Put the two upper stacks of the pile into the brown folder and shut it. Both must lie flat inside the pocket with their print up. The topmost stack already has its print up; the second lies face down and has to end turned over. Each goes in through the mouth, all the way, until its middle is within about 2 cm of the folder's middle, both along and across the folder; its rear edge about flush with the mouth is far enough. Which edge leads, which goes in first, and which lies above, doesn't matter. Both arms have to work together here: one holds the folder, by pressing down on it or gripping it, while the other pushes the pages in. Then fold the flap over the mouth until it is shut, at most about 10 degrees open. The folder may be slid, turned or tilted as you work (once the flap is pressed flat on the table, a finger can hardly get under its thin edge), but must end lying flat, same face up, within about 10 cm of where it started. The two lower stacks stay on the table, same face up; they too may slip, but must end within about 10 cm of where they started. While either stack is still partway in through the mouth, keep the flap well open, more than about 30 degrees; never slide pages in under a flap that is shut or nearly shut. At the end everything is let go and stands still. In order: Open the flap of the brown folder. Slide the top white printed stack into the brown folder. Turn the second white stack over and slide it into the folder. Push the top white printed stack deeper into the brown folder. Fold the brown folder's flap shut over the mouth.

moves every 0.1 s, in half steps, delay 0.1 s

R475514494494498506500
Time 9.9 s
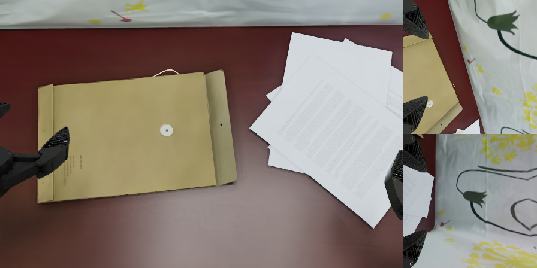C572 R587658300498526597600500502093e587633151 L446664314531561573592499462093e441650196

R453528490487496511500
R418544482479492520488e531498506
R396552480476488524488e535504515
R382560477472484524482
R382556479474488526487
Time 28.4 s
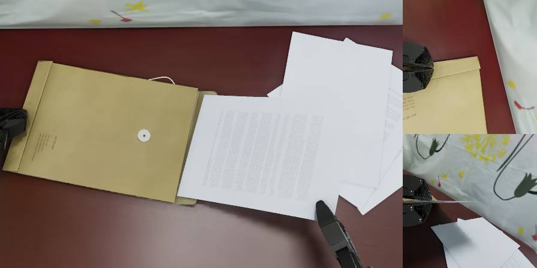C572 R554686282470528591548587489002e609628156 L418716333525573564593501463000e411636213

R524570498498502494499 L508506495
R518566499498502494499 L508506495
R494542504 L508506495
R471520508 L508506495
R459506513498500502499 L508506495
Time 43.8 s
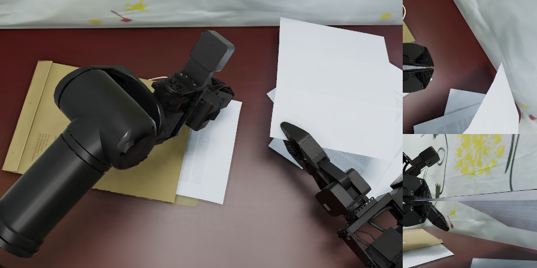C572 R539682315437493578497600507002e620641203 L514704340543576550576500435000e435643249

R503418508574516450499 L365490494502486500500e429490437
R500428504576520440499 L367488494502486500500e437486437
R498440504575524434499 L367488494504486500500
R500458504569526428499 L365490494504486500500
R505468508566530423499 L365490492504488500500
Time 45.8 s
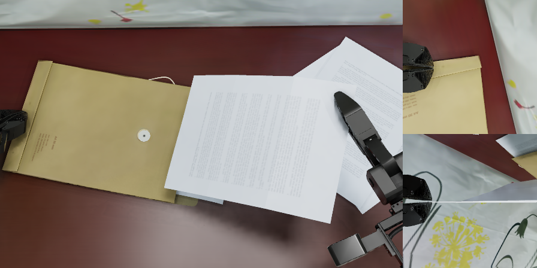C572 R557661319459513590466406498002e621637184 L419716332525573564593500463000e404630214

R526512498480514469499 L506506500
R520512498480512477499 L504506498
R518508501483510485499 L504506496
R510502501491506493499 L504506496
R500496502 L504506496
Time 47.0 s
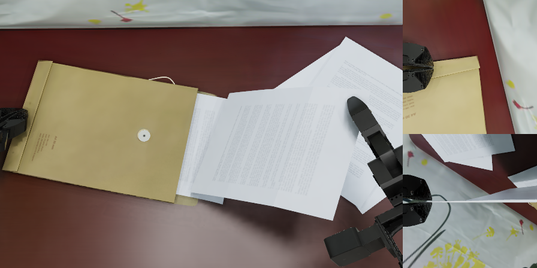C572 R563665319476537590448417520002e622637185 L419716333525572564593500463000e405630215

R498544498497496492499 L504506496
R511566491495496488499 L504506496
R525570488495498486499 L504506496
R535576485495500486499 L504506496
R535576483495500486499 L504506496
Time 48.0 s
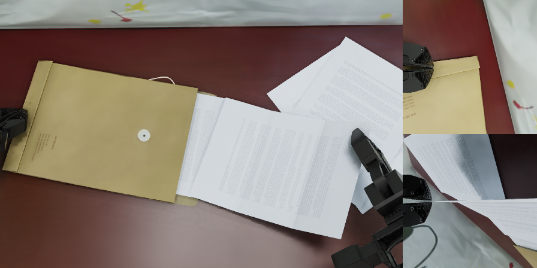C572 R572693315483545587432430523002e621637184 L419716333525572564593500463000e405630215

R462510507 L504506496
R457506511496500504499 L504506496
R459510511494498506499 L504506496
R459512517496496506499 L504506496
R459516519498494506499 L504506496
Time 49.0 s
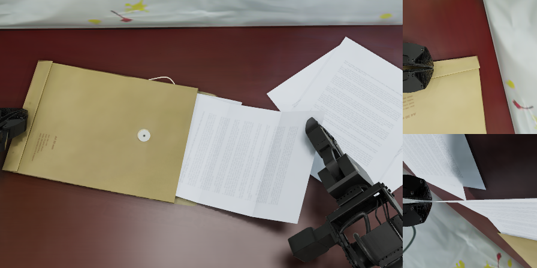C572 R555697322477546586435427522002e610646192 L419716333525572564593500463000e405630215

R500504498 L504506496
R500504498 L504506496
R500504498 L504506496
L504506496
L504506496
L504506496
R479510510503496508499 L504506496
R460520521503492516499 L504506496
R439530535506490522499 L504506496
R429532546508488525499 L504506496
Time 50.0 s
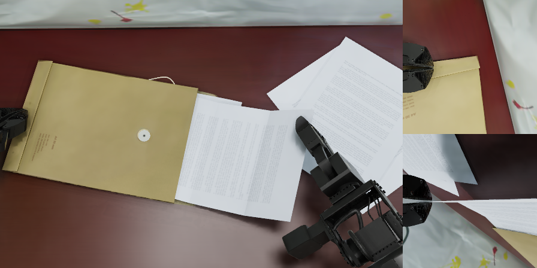C572 R549700324470542586440422517002e607648195 L419716333525572564593500463000e405630215

R417534541506490526499 L504506496
R417530539504494522499 L504506496
R408526529504496520499 L504506496
R408522525504498520499 L504506496
R425516520503500516499 L504506496
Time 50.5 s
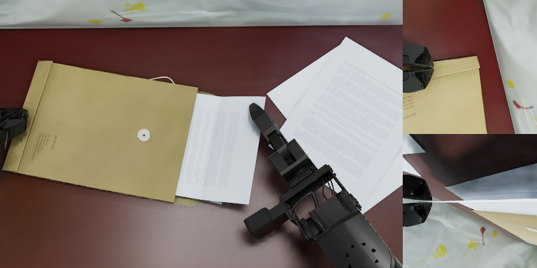C572 R527708333456529585457410509002e593653206 L419716333525572564593500463000e405630215

R443512516501500512499 L504506496
R473506510e490498525 L504506496
R492500505e507498515 L504506496
L504506496
L504506496
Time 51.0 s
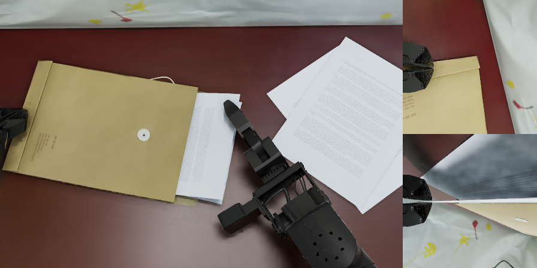C572 R518710335454526585464407508002e586654212 L419716333525572564593500463000e405630215

R500498504 L504506496
R502498504 L504506496
L504506496
L504506496
L504506496
R500498500502500500514 L504506496
R500498500502500500513 L504506496
R498502500500500498510 L504506496
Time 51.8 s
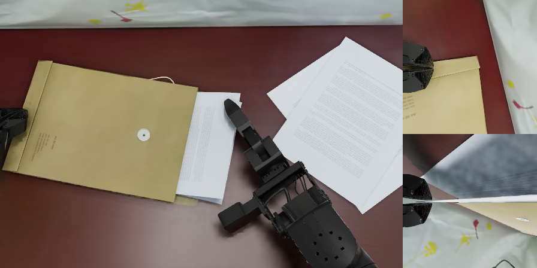C572 R518710336454525585464407508003e586654212 L419716333525572564593500463000e405630215

R498502500 L504506496
L504506496
L504506496
L504506496
R500502498486504503505 L504506496
R502504496470508506505 L504506496
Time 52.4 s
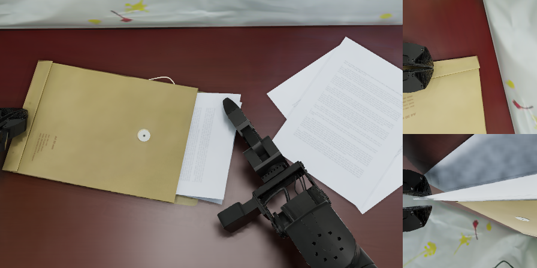C572 R518711336454527585463408510013e586654212 L419716333525572564593500463000e405630215

R502498496465510509509 L504506496
R506498498463512509507 L504506496
R509496489463512509510e519496507 L504506496
R511494481462510507507e525496508 L504506496
R519492460476498500507 L504506496
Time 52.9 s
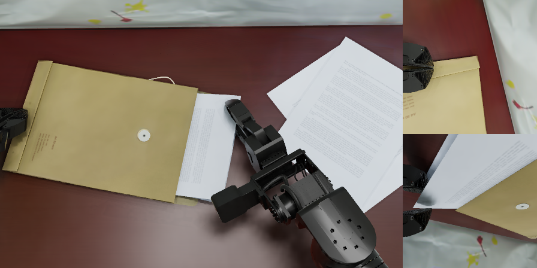C572 R519713333460553575472415545024e588654212 L419716333525572564593500463000e405630215

R526482448490492497500 L504506496
R533496437491472493510 L504506496
R523496438494454494509 L504506496
R523500460498450494511 L504506496
R508502469498448494508 L504506496
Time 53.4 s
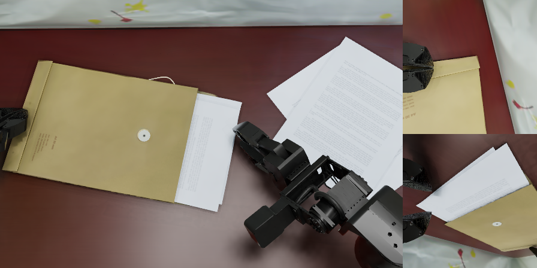C572 R523711318446562557458421546036e603650211 L419716333525572564593500463000e405630215

R502508478498456494507 L504506496
R503508488500466496505 L504506496
R502506494500482496500 L504506496
R504504502 L504506496
L504506496
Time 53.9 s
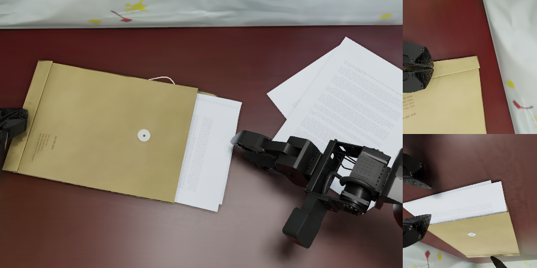C572 R523712313433564538444423532044e611644223 L419716333525572564593500463000e405630215

L504506496
L504506496
L504506496
L504506496
L504506496
R502502500 L504506496
R502506500 L504506496
R500508500 L504506496
R498508500 L504506496
R496506498 L504506496
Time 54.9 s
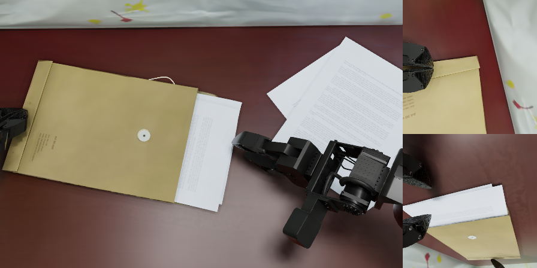C572 R523714313434565537443424532044e610644223 L419716333525572564593500463000e405630215

R498506498 L504506496
R498506498 L504506496
R498508498 L504506496
R500510498 L504506496
R500500500 L504506496
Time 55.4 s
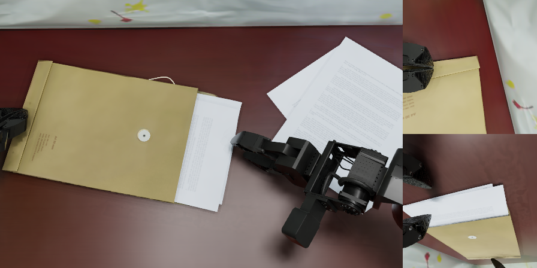C572 R523714314433564538444423531044e610644224 L419716333525572564593500463000e405630215

R500500500500500500500 L504506496
L504506496
L504506496
R482502501 L504506496
R462502505 L504506496
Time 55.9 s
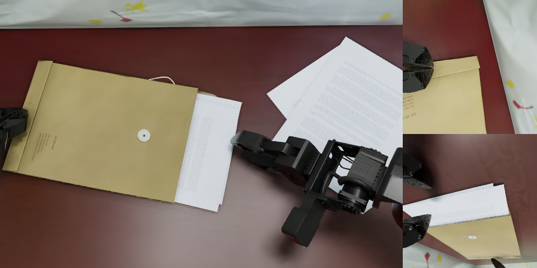C572 R522714314433564538444423531044e609644224 L419716333525572564593500463000e405630215

R440500509 L504506496
R431502511 L504506496
R452502508 L504506496
R454502506 L504506496
R451500512 L504506496
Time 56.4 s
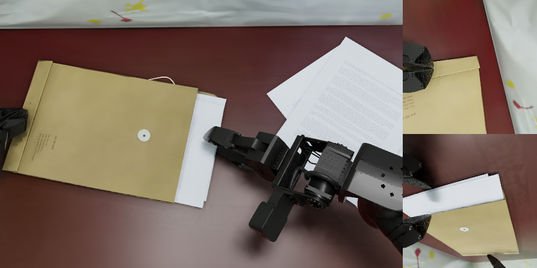C572 R509715317433564538444423531044e601647228 L419716333525572564593500463000e405630215

R452500506 L504506496
R462500507 L504506496
R464504505 L506506496
R466504503 L506506496
R476504502 L504506496
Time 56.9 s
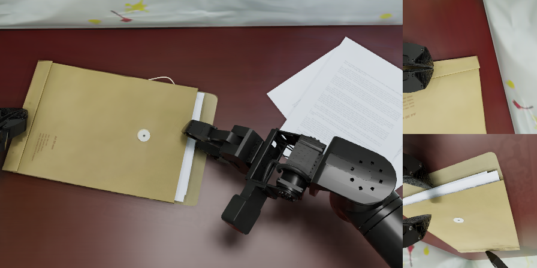C572 R500714319433564538444423531044e594648231 L419716333525572564593500463000e405630215

R480504502 L504506496
R484504501e499494514 L506506496
R484504499e501492516 L506506496
R486504499 L504506496
R486504499 L504506496
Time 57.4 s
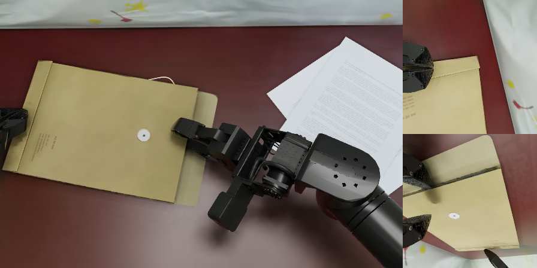C572 R494714320433564538444423531045e592647234 L419716333525572564593500463000e405630215

R482502499 L506506496
R486504497 L508506495
R494504496 L508506495
R498502496 L508506495
R498502496 L508506495
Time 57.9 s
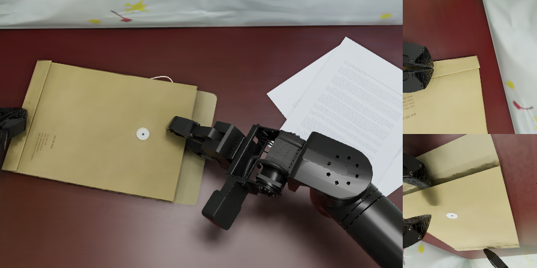C572 R492714321433564538444423531045e590647235 L418716333525572564593501463000e405630215

R498502496 L508506495
R498502496 L508506495
R498502496 L508506495
R498502496 L508506495
R498502496 L508506495
R498492496500498504500 L508506495
R496482496502496506500 L508506495
R498476496509498515493 L508508495
R498472498514500525493 L508508495
R502482494512500525482 L508508493
R502486494512500525485e517498493 L508508493
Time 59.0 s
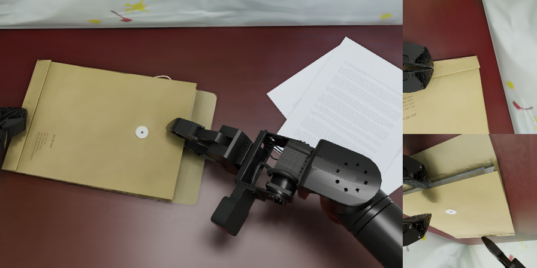C572 R492710320426553541454415525039e593647233 L418715333525572565593501464000e405630215

R500490496512500525475e512498497 L508508493
R500498494512498521481 L508508493
R504502498509500515476 L508508493
R504504500507500513483 L508508493
R500500500505500508492 L512486479
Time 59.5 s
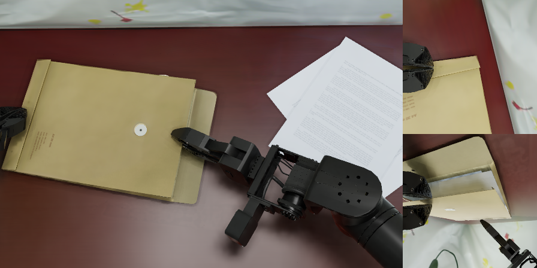C572 R492709318418535545469406517009e595647231 L418715333525572565593501464000e405630215

R500502500500500500494 L515462465
R500494502500500502494 L538446449504504500500
R498488502502500504494 L560436441512504497500
R498480502 L590466425515506493500
R500474502502500504495 L604490424519506490500
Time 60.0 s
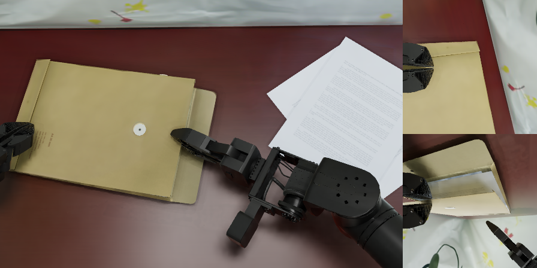C572 R492708318416530546474404514006e594647232 L426707323527571565593500462000e403626203

R500470502502500506495 L614502419519506488500e555514403
R500472502 L616502419517506489500e559512409
R498474504502502504497 L616500419517504489500
R500480504504502506497 L612498423519504488500
R502486504e510494505 L616502419517506489500
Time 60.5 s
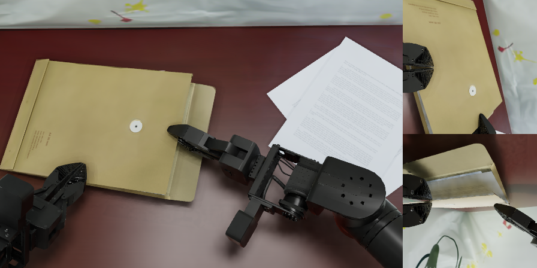C572 R491702318415526546478403512003e596647231 L454706302535555576590501457000e416628179

R500488504e511492509 L618510413515506489500
R496484504 L617516409513506487500
R494482504 L615522407511506487500e563506457
R498494502 L594510443511504491500e552514478
R498494502 L580516466508502493500
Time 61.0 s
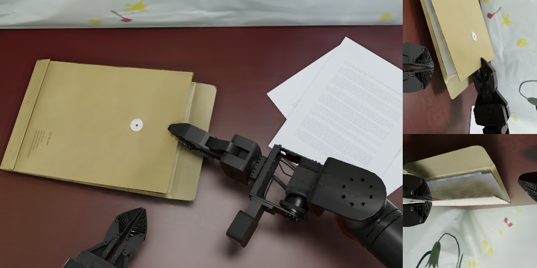C572 R491701319415524547479403512003e597647231 L480707283543541581588501453000e428628168

R498496502 L566518497508500495500
R500496502 L561526511506500498500
L550524522e513538535
L544520525e503534538
L527506516
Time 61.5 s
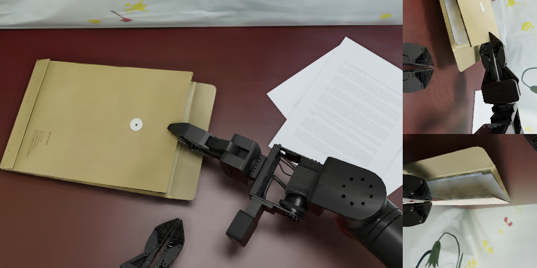C572 R491700319415524547479403511002e597647231 L497716280544537582588500452000e436635170

L513496509
L502492506
L501490508
L501490508
L501490508
L500492506
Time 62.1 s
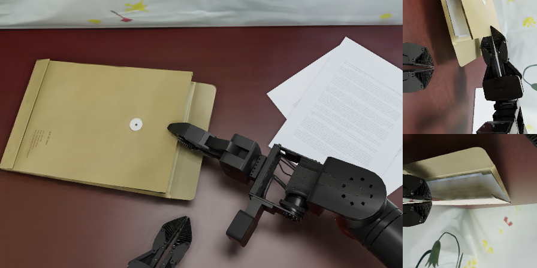C572 R491700319415524547479403511002e597647231 L499717281545537582588500452000e437637173

L500496504
hold
hold
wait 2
L509502517
L519504535498500498500
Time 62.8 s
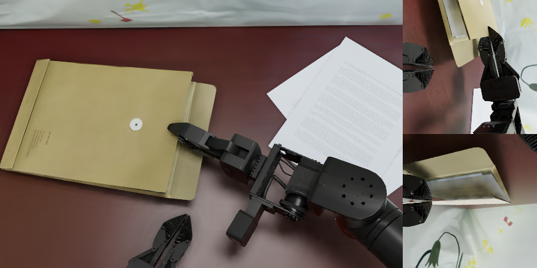C572 R491700319415524547479403511002e598646231 L499716282545536582588501452000e437638174

R500502500505496490499 L528500544
R500502500512494479499 L531498544e501524538
R502514498506494471498 L526498530e493518533
R504526494496496470498 L517500517
R504532494494496470500 L508504503
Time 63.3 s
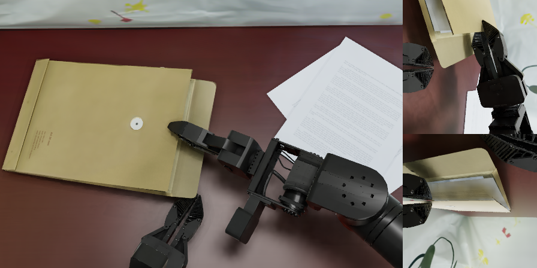C572 R491701319418534545465407507005e599645233 L505716291545536582588500452000e437642180

R504536494492496471495
R502536494492496473494 Le485500511
R500532494494494474492 Le483500513
R496520494495496482505
R492512495497498490500
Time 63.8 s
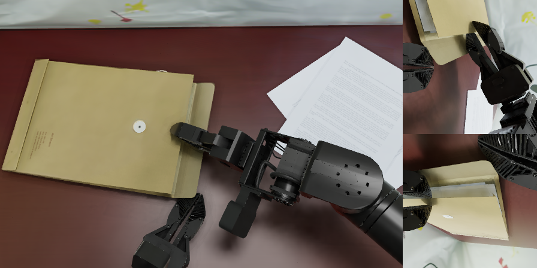C572 R492707320427555541444418511012e598644236 L505717291545536582588500452000e436643182

R507504491486506499506
R521494490476514504500
R540484493478516504510 L490494481
R548480494484512501508 L483490459
R558480493492506499515 L472490446496500502500
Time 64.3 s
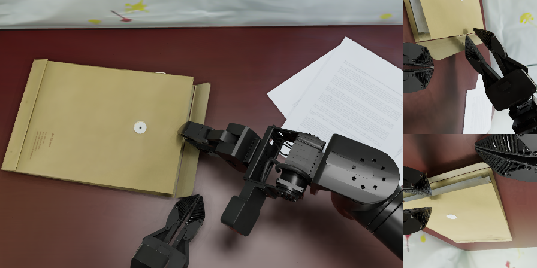C572 R498707318431561537445421527020e601644235 L504716289545535582588499452000e434641181

R564482493498502498512 L462484447492500505500
R552508492498500498515 L436464479477500514500
R538532493498500498510 L414448509464500521500
R525542492498500498511 L414442561469500520500
R521546492498500496507 L421468590473502518500
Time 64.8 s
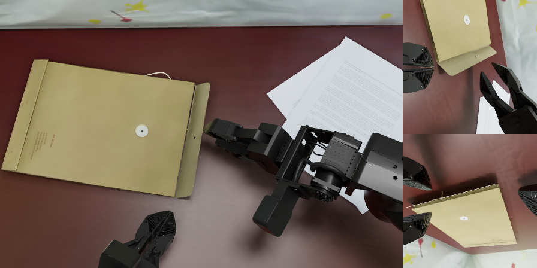C572 R510707317432563537445422530039e608642232 L490710284540557572588498452000e421631177

R510530493 L432488606481502516500
R502514496 L438498609487500513500
R496502496 L460508579490500507500
R496502496 L470510556494500506500
R496502496 L486520523
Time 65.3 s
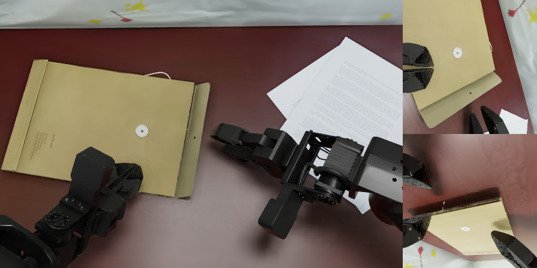C572 R513712316433564537443423531044e608642231 L475710304534572561588499452000e417637194

R496502498 L495524510
R496500498 L500530500
L500530498
L502518498
L504508498
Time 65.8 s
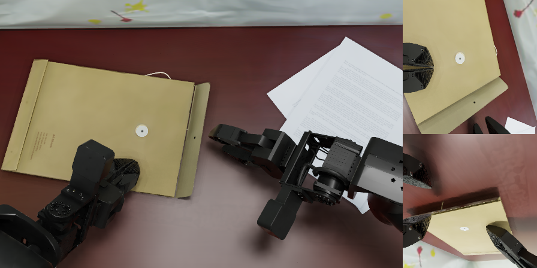C572 R513712316433564536443423531044e608642232 L474716307533573561588500452000e417639198

L502506496
L502506494
L502506494
L502506494
L500506494
L500506494
L500504494
R482510501500498500500 L500504496
R466518501500494500500 L500504496
R460514501 L500504496
R467506509 L500504496
